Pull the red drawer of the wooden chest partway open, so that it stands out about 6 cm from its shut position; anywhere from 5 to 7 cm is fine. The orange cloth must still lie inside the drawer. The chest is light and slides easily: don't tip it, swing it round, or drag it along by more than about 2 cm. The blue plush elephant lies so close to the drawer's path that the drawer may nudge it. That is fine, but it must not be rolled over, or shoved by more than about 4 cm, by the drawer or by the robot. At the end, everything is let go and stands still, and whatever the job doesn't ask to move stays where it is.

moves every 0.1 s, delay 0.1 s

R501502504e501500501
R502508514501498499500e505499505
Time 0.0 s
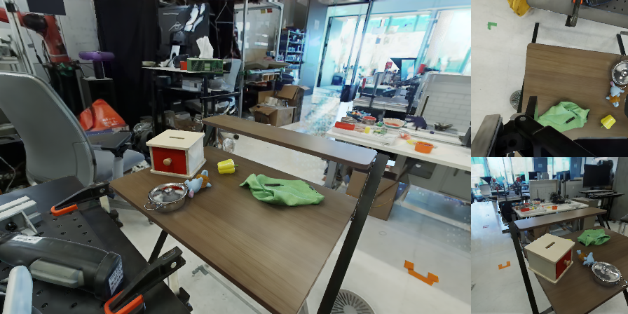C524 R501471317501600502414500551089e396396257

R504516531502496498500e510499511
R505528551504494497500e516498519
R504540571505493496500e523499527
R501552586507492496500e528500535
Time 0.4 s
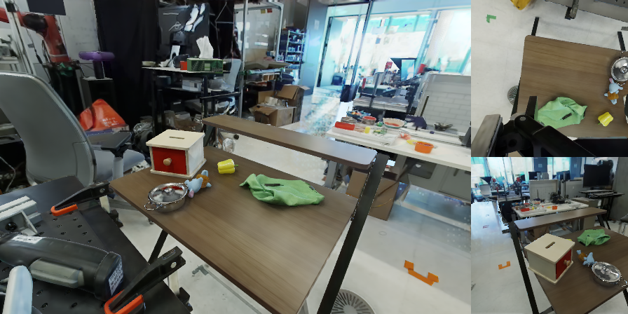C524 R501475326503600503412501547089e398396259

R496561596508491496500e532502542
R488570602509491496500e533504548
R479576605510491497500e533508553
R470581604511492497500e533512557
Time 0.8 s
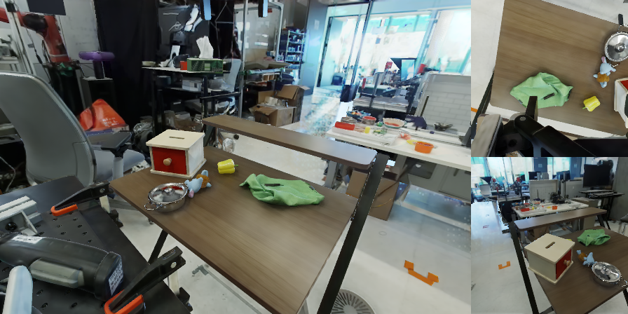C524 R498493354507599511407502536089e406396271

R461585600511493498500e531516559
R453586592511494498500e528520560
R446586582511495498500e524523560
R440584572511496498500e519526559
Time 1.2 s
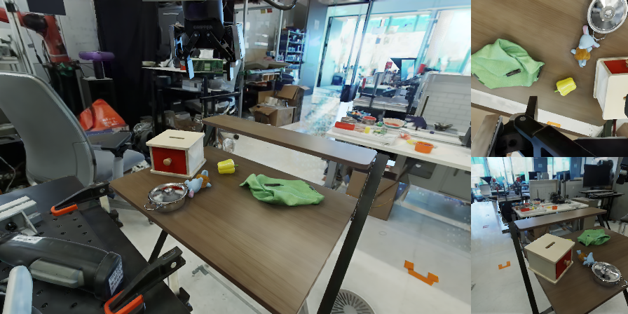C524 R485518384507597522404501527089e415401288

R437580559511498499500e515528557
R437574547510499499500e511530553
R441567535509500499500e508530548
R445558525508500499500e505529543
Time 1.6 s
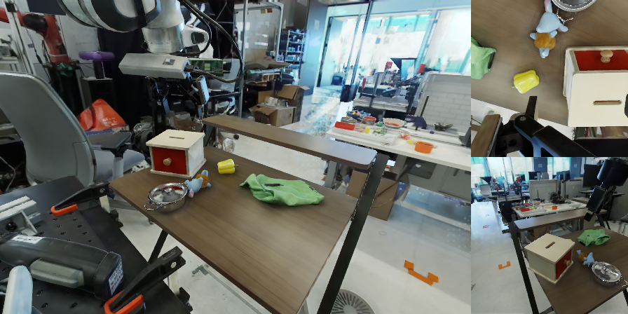C524 R465543401507595531402500522089e419409304

R452549517507501499500e503527537
R460539511506501499500e501523530
R471529506505501498500e500518522
R482518503504501498500e500512515
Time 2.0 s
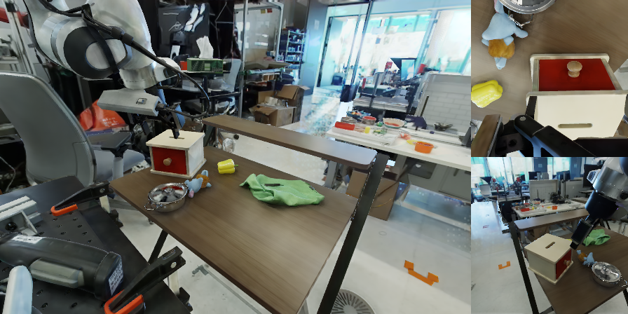C524 R449559407507593537402499521089e420416315

R493508501503501498500e500506507
hold
R502497501
R501496501
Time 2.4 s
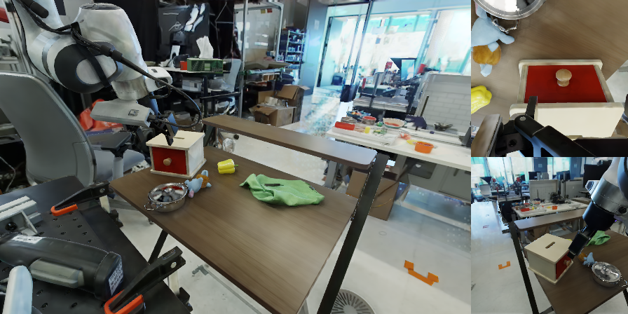C524 R445563407508592538402500521089e420419319

R501496500
R500497500
R499498499
R499498499
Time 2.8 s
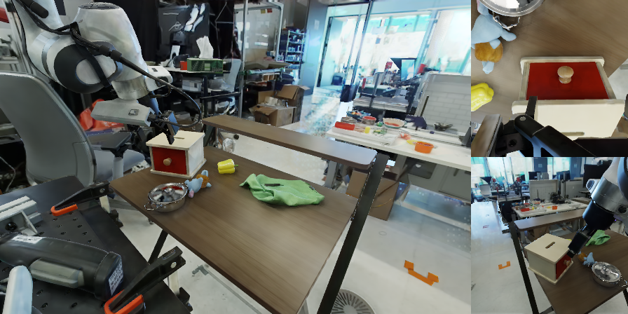C524 R446562408509591539402500521089e420419319

R499498499
R499498499
R499498499
R499498499
R500498499
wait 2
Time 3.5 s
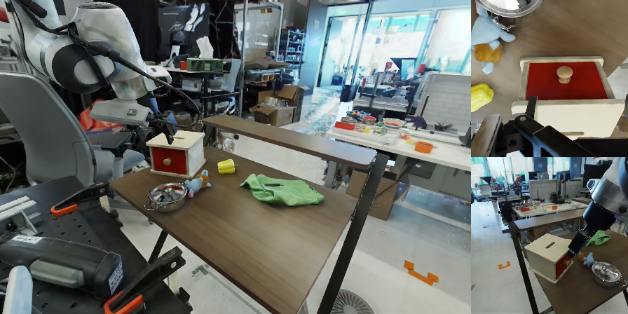C524 R445562407509591540402500522089e420419319

hold
hold
hold
R503515503500500501466
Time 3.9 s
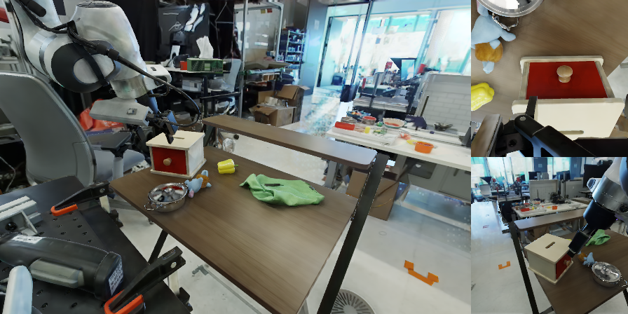C524 R445562407509591540402500522089e420419319

R506529506500500501466
R507535508500500500470
R509540513500500500479
R509540518501499500489
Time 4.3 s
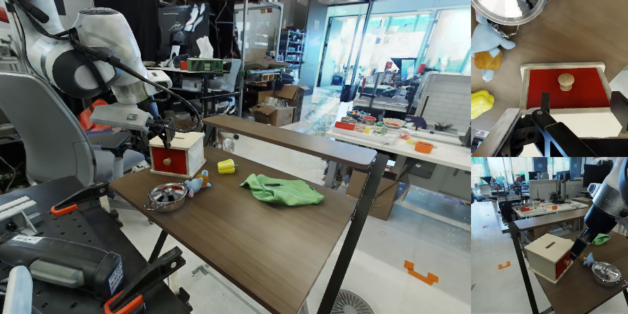C524 R446566406509592539403499523061e421421320

R510537520
R510533520
R509528518
R508522516501497499500
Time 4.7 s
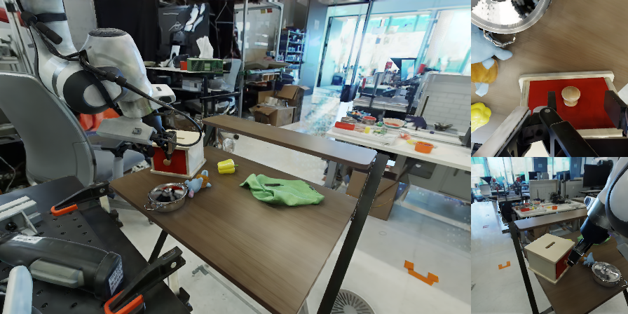C524 R447574408509592538403499525055e424428325

R507519515501497498500
R506517514501497498500
R506517513501496498500
R506518513501496498500
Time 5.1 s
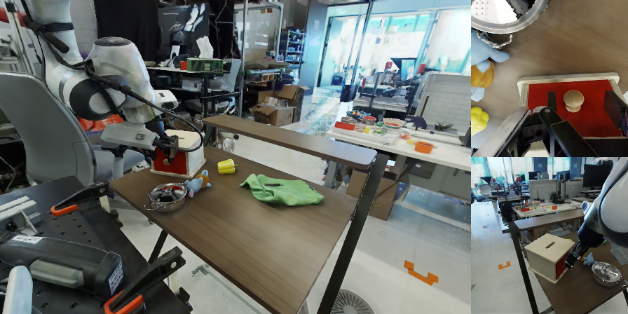C524 R447577410508592538403498525055e425431327

R506519513501496498500
R506517512501496498500
R506515511501496498500
R505512510501496498500
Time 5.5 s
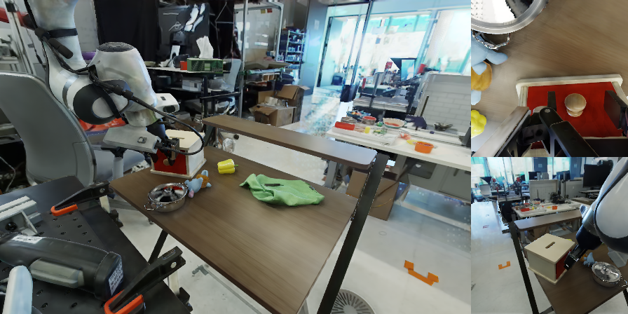C524 R448580411508592538403498525055e426433329

R505510509501496498500
R505509508501496498500
R505509508501496498500
R505509506501497498500
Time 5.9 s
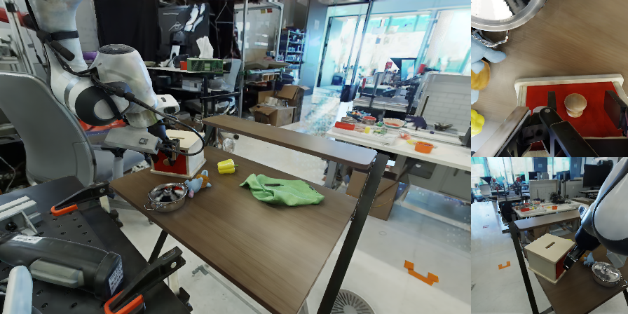C524 R448581412508592539403498524055e426434329

R505508504
R504505502
R502501501
hold
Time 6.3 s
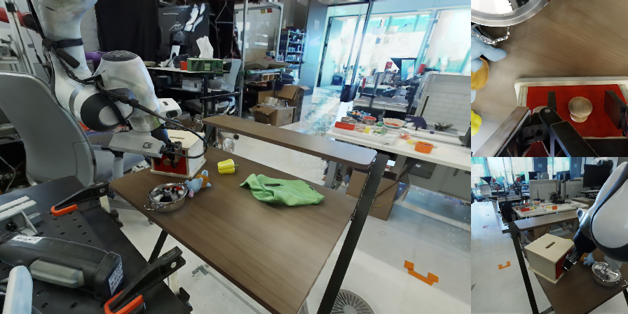C524 R449583414509591540402500522055e427437331

R500497499
R499497498
R499497498
R499498498
R499498498
R499498498
R499498498
R499498498
R499498498499500500460
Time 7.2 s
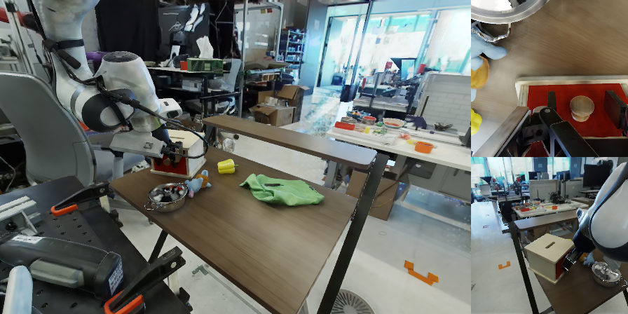C524 R449583414509591540402500522055e428438331

R499498497499500500460
R498498497499500500460
R498499497499500500460
R498500495499500501468
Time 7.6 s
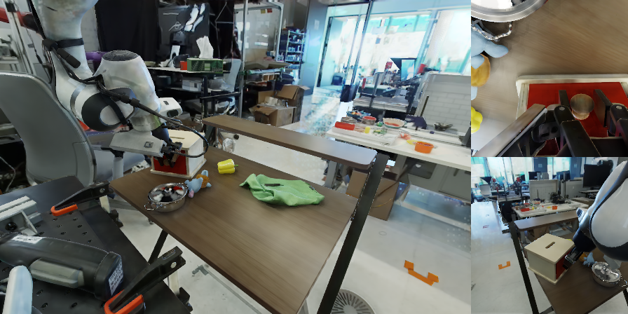C524 R449583414509591540402500522028e427437330

R498500494499501501476
R496500487499501501476
R495501480500501501476
R494500475
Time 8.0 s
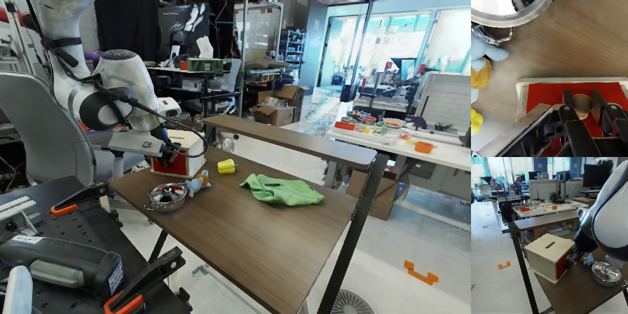C524 R449583412509591539402500521024e427436330

R494500475
R494500477
R496500483
R497500486
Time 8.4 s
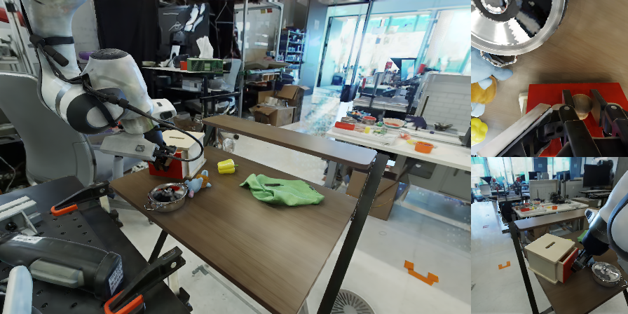C524 R447582406509592539402501522024e428434328

R497500489
R497500490
R497500490
R498500490
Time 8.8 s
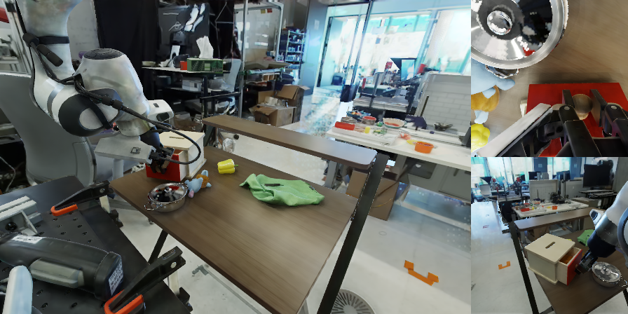C524 R446582402509592539402501522024e429433327

R498500491
R498500494
R499500497
hold
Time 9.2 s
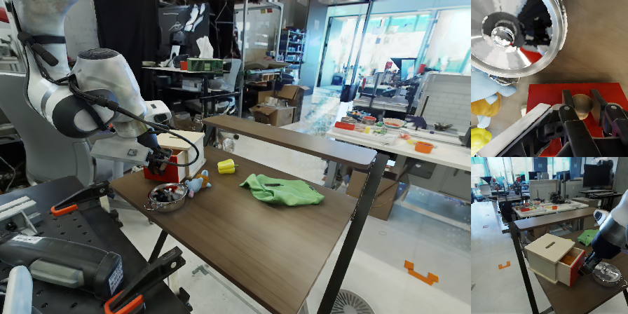C524 R446582399509592539402501522024e430433326

hold
hold
R500500502501500501531
R500500502501500501531
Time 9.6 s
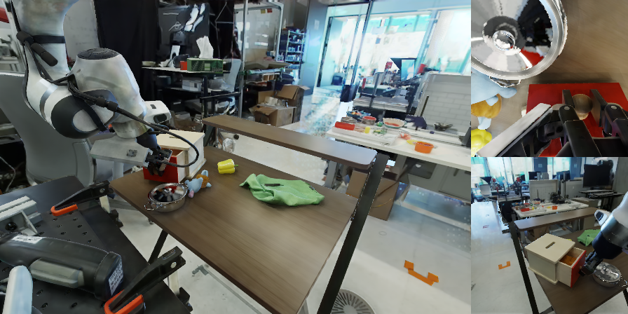C524 R446582399509592539402500522024e430433326

R500496501501500500531
R499493499500500500522
R497478493500500500513
R495463487
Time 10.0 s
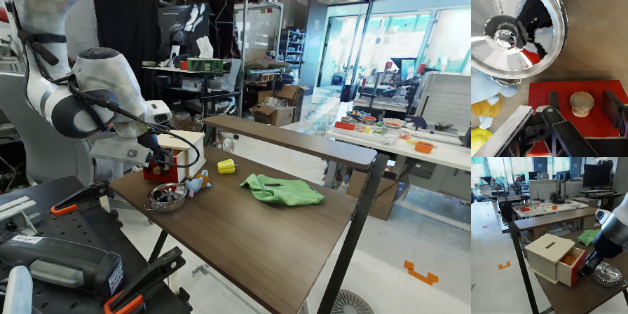C524 R446582399508591540402499522053e431432324

R494447481
R494437476
R493441475
R492448475497500501500
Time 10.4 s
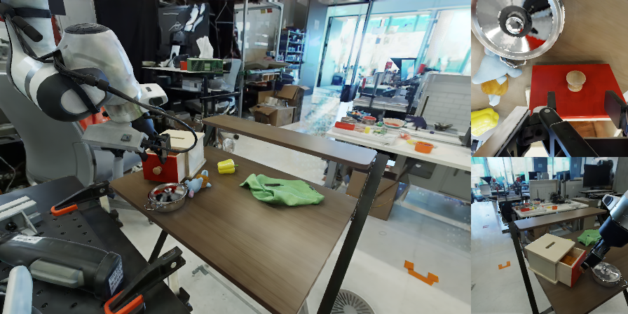C524 R445569396509590542402500522055e429423318

R493465480497501501500
R494480486497501502500
R495492491497501502500
R496498495497501502500
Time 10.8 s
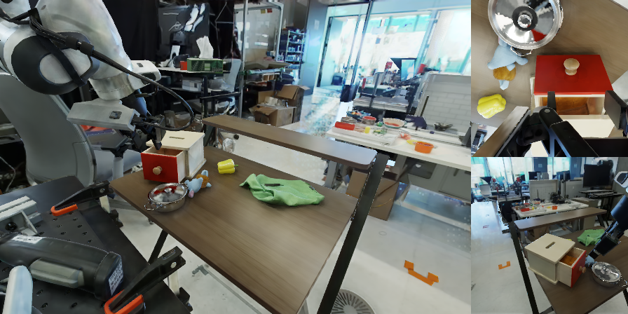C524 R445559392510590542402501521055e424413310

R496500497498501502500
R497500499498501502500
R498499500
R499498501
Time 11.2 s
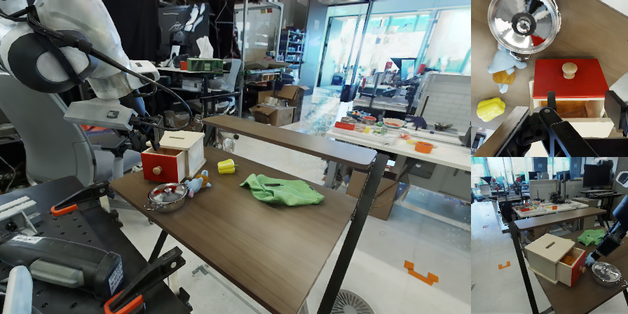C524 R444559391509591540402500521055e423413309

R500498502
R500498502
hold
R499501502
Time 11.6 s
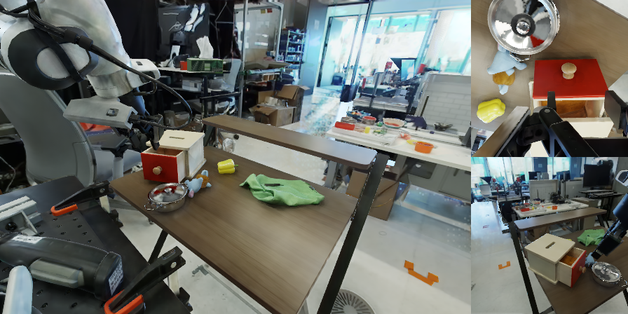C524 R444558390509591540402500522055e423412308

R499501502
R500501502
hold
R502501501
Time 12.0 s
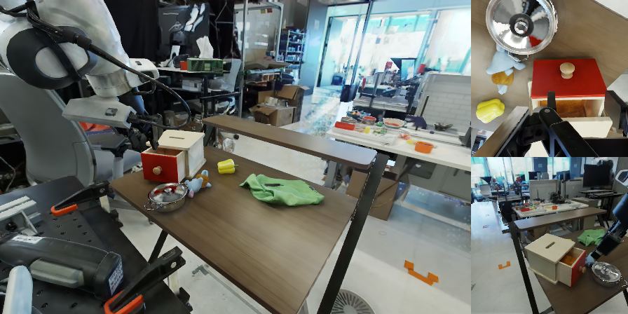C524 R443558391509591540402500522055e422412308

R502501501
R501501501
R501502500
R501502500
R501502500
R501502500
R501502500
R501502500
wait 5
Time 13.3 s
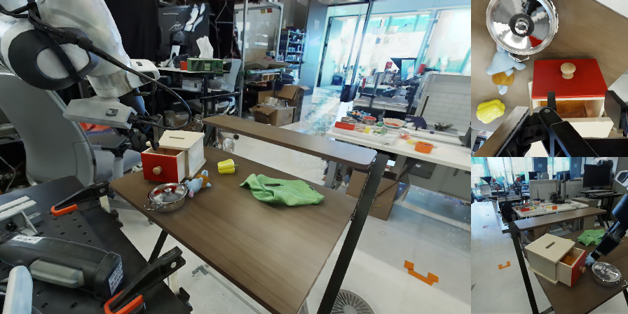C524 R444558391509591540403500522055e423412308

hold
hold
hold
hold
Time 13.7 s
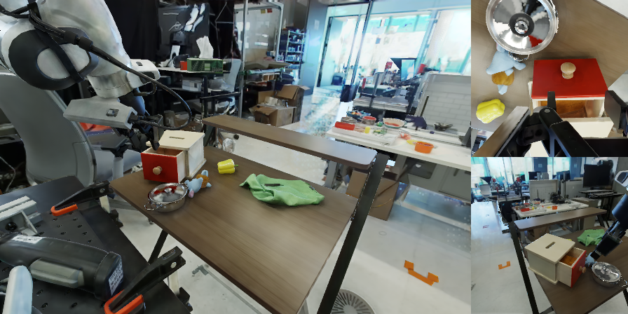C524 R444559391509591540402500522055e423412309

done
